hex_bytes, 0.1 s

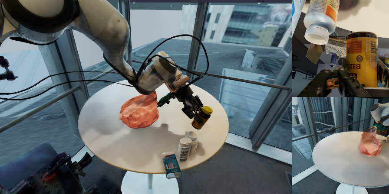R 240 417 477, 57 66 -49, 59 9 81, 50. Camera 548, -1 53 85, 100 1 0

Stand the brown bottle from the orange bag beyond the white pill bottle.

85F80B8468237CC838E52
